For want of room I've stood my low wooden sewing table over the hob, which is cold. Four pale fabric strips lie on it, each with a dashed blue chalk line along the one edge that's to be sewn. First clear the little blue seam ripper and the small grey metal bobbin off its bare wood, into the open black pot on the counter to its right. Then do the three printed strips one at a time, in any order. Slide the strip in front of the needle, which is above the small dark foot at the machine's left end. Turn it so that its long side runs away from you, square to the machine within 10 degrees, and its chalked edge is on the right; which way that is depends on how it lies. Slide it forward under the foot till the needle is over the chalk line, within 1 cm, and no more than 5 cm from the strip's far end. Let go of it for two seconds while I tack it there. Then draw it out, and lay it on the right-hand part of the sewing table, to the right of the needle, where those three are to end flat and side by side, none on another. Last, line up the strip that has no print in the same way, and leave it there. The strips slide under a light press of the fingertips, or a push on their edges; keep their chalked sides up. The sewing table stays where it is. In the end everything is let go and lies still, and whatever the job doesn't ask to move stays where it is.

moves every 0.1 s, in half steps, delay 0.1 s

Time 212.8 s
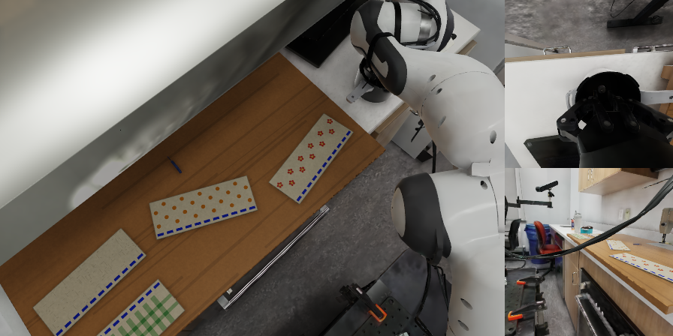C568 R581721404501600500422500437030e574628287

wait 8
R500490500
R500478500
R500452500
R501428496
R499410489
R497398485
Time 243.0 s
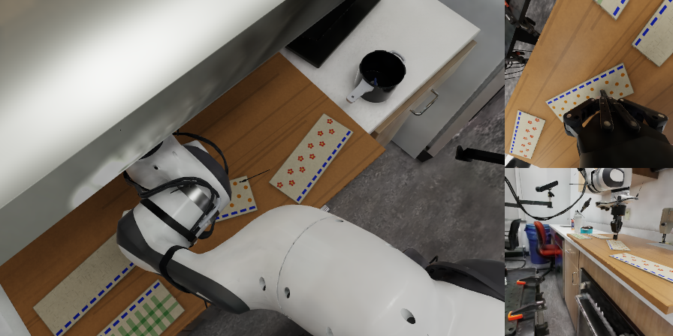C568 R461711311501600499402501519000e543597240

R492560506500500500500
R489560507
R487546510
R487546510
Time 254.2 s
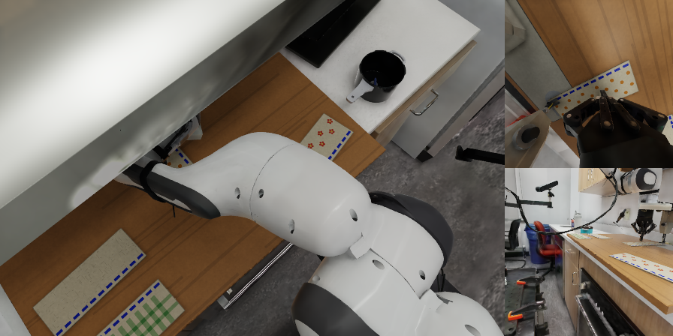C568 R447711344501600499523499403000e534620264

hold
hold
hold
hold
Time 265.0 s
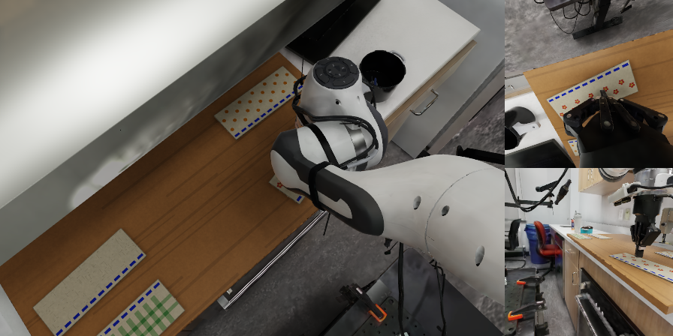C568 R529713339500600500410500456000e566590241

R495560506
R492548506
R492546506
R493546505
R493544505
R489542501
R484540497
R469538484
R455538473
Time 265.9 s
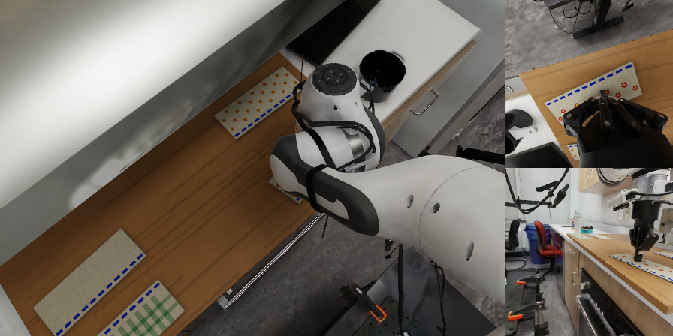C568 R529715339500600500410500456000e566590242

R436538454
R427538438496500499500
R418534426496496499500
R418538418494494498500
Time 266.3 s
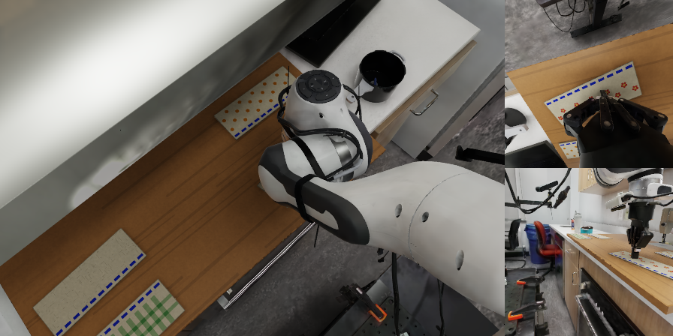C568 R521715336500600501410501456000e564590241

R419538416494488498500
R420536417494484498500
R421538420494472498500
R421536423493464496500
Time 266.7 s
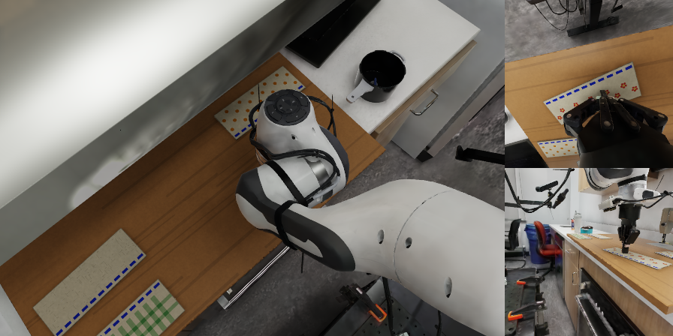C568 R510715328500600502413501451000e563589238

R423536430493456496500
R426536435493448496500
R429534445493444496500
R429532454493442496500
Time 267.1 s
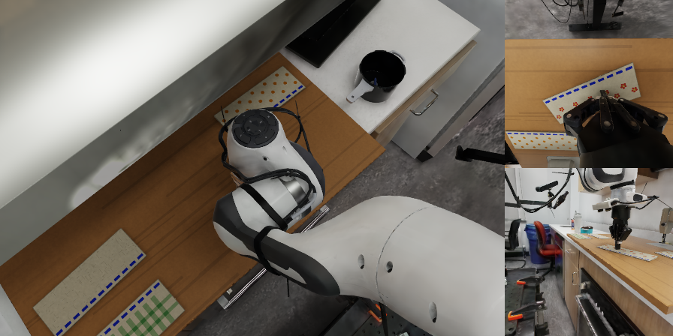C568 R498715320500600502424501435000e561589237

R429530466493442496500
R427534478493442496500
R428534489494442495500
R427536496494440495500
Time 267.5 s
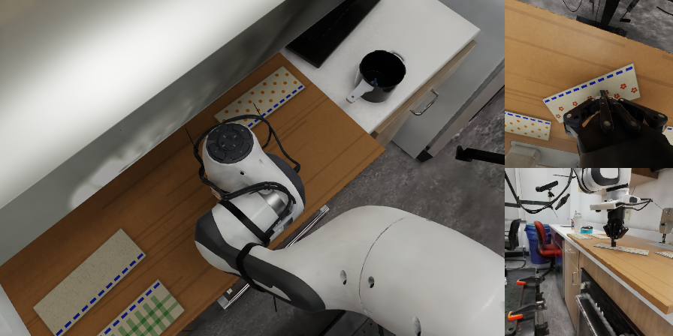C568 R488715314499600502448501414000e558590236

R428536505492440494500
R427534512491440495500
R424536522491442495500
R423536529491442495500
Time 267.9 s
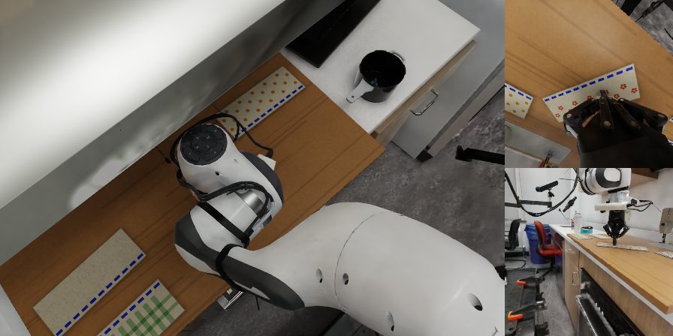C568 R479715314499600503476502403000e554592239

R422538539493442496500
R423540548493442496500
R428542554493446496500
R435544555493452496500
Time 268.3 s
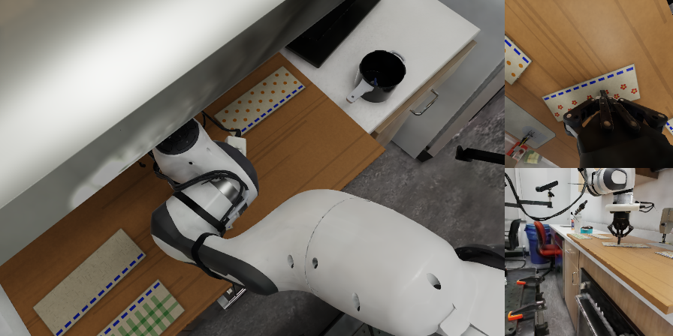C568 R470715318500600503501503400000e549596244

R445546550493460496500
R459548539490470497500
R466548531490478497500
R471548528491482498500
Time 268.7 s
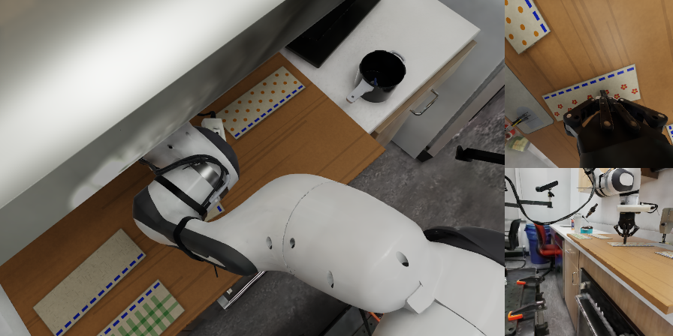C568 R463715324500600503521503402000e544601249

R472548527491484498500
R475546523491484498500
R479546522491486498500
R483546517491490498500
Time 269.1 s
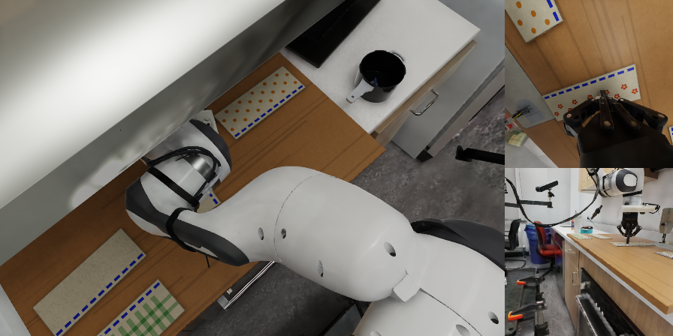C568 R459715328500600503529503404000e542603252

R484548516491490498500
R483548517491490498500
R486548514491492498500
R490548512491494498500
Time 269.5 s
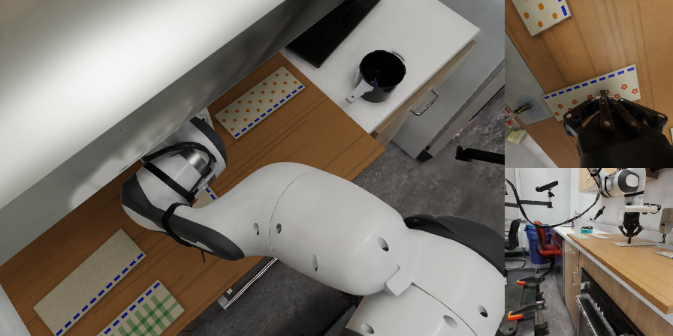C568 R458715329500600503532503405000e541605253

R494548508491494498500
R495548506491496498500
R496546505491496498500
R500500500500500500500
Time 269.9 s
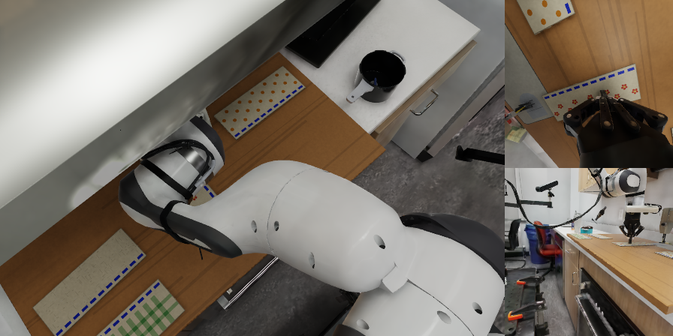C568 R457715330500600503533503406000e540606254

hold
hold
hold
R498504496
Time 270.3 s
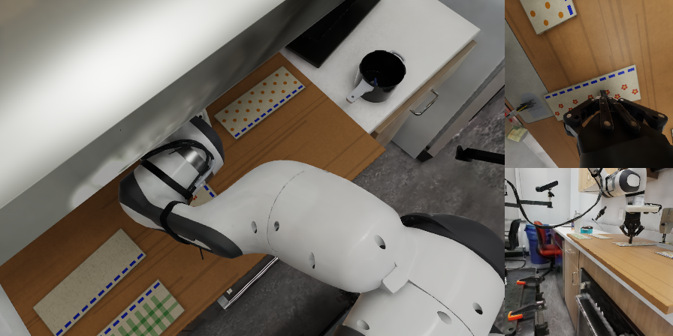C568 R457715331500600504534503406000e540606254

R500504497
R501504498
R503504500
R503504500
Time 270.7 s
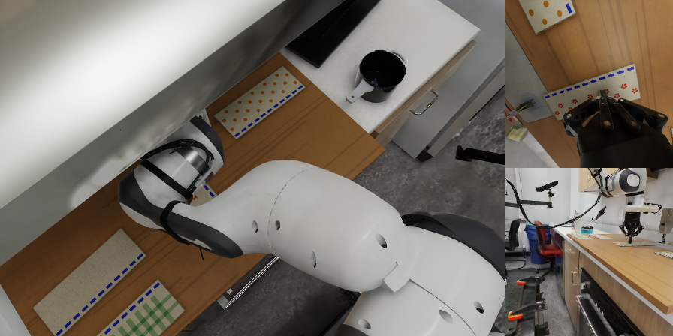C568 R457715330500600503533503406000e540606254

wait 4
R497518500496500499500
R498534499491500498500
R497532500491500498500
R497532500493500496500
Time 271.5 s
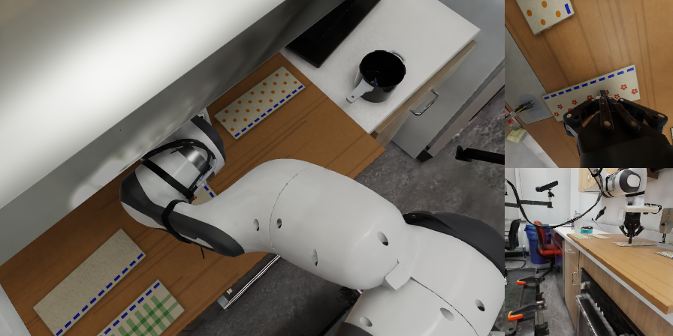C568 R457715330500600503533503406000e541606254

R495532506493500496500
R490532512493498496500
R478532526493498496500
R467532540494498498500
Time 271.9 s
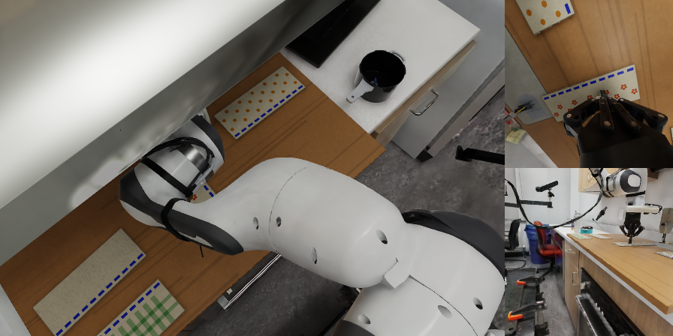C568 R457715330500600502533502406000e540606255

R459532552494496498500
R455532556494494498500
R453532559494492498500
R454532561496492499500
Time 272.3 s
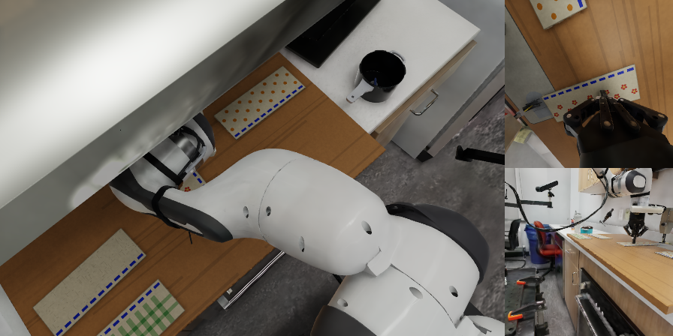C568 R452715336501600501533501405000e537612259

R459532552496492499500
R467532543496492499500
R477530530497492497500
R485528518497492497500
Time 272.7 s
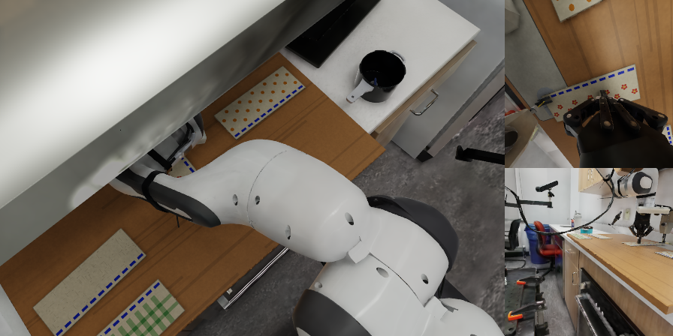C568 R448715342500600501533501406000e533618263

R491526511497492497500
R495524506495492496500
R496520505495492496500
R496516505497494497500
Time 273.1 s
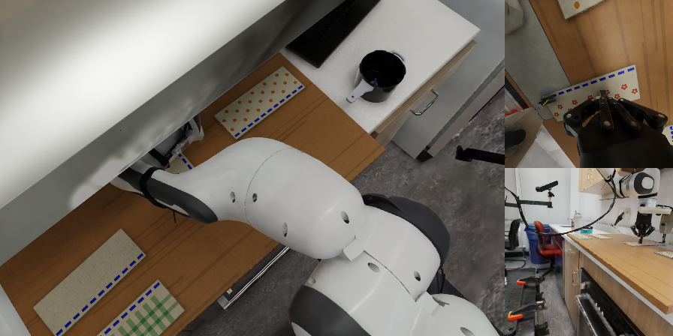C568 R447715344500600501533501406000e533620264

R495500503497494497500
R496484502497494497500
R496476502497494497500
R497470500497494497500
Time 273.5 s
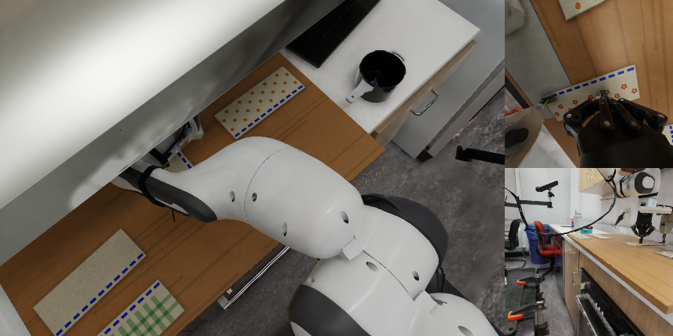C568 R446714344500600501533500406000e532621264

R498478499497492497500
R498488496497492497500
R500494494497492497500
R500496494497492497500
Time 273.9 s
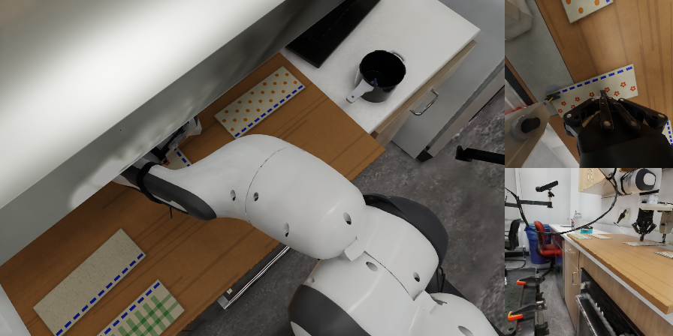C568 R446712345500600501533501406000e532621264

R501498496497492497500
R501498496497492497500
R500498497497494497500
hold
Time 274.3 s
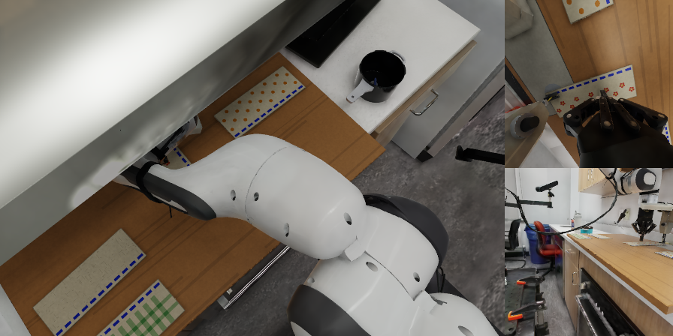C568 R446711344501600500535500406000e532621264

R496502499
R494504500
R494506500
R496504499
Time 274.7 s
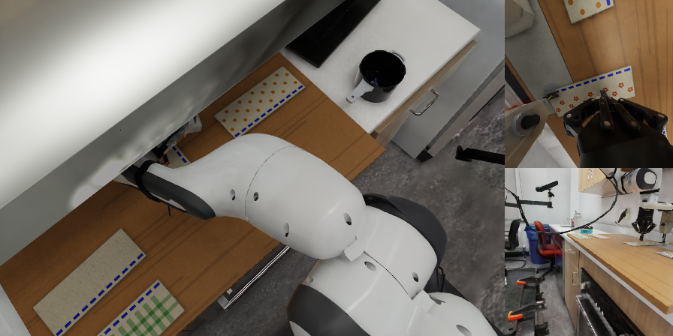C568 R446711344502600499537499407000e532621264

hold
hold
hold
hold
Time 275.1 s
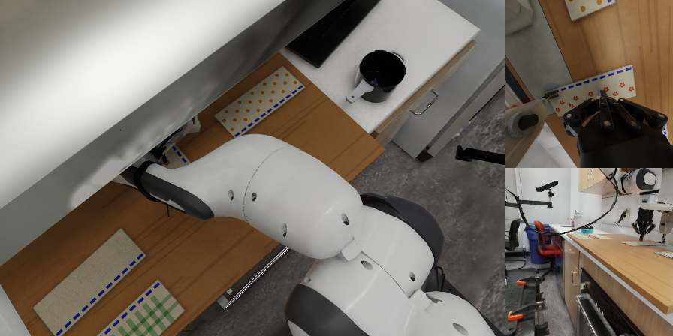C568 R446711344502600499537499407000e532622264

hold
hold
hold
hold
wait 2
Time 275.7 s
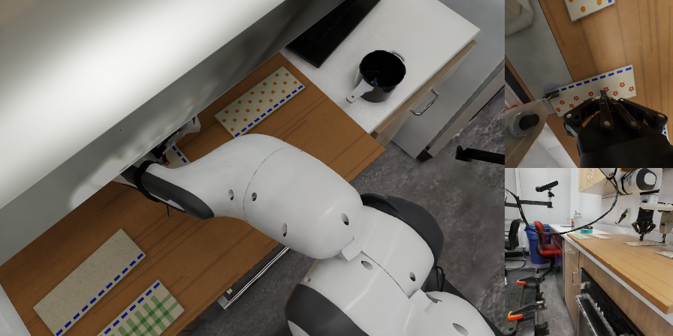C568 R446711344501600499537499407000e532622264

hold
hold
hold
hold
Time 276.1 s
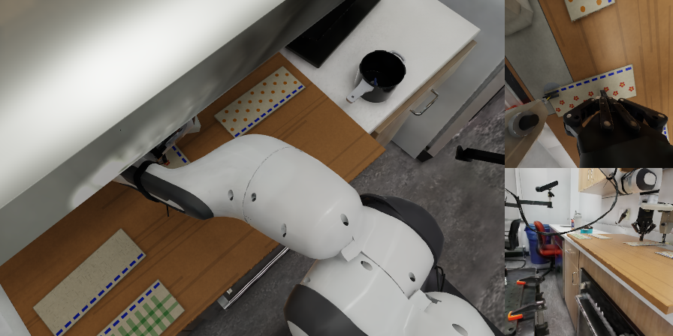C568 R446711344501600499536499407000e532622264

hold
hold
hold
hold
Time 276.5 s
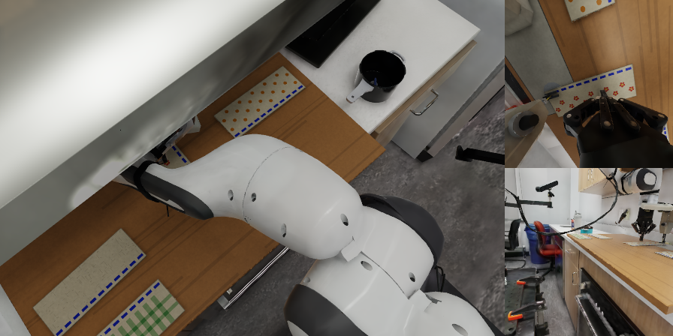C568 R446711344501600499536499407000e532622264

hold
hold
hold
hold
